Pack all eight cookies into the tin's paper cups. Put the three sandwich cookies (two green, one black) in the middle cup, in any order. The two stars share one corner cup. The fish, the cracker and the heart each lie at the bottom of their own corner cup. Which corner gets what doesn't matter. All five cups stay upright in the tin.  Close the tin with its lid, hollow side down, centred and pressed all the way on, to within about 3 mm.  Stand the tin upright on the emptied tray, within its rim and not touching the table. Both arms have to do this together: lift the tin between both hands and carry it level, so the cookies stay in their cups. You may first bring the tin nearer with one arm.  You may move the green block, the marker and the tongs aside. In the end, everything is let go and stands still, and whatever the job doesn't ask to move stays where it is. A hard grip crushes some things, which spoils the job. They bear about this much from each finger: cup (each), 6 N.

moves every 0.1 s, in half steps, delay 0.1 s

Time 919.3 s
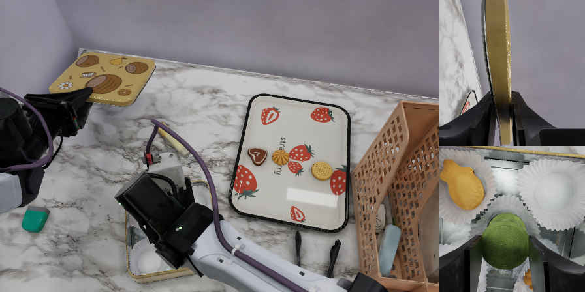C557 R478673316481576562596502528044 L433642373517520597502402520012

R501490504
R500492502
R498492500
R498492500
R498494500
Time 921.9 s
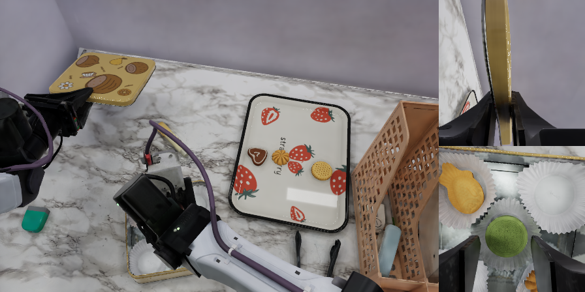C557 R477674317482576563596501527051 L433642373517520597502402520012

R500536502495498495500
R500534500495498495500
R502494502498498500506
R500446502506498507506
R524404520511504514505
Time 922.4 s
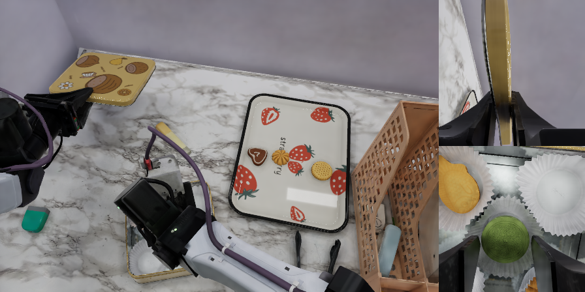C557 R478679316483578560596499527054 L433642373517520597502402520012

R548376537516510517500
R570382551513504516500
R588412560510498508500
R589454557502490500500
R562484534499486496500
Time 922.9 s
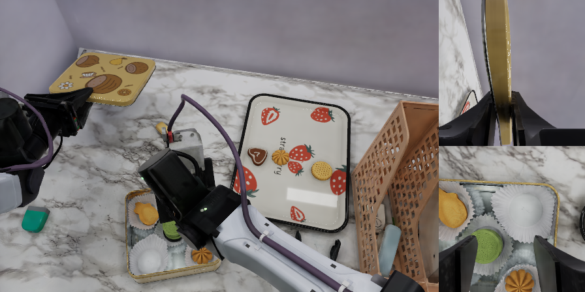C557 R487666325480573565597505524056 L433642373517520597502402520012

R555492530499482496500
R557490531499480496500
R565486540502478498500
R557478537504482499500
R559478539506482501500
